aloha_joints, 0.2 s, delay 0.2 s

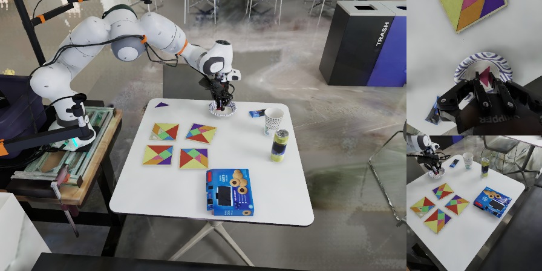R joints -2 48 30 -91 -32 130 -9, 639 266 46, 1 -2 -100, -75 66 -2, 28. Camera 650 -979 920, -6 76 -65, 100 8 0
[-0.039, 0.842, 0.527, -1.585, -0.554, 2.275, -0.149, 0.32]

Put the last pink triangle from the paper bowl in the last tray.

[-0.195, 0.511, 0.598, -2.081, -0.619, 2.359, -0.309, 0.29]
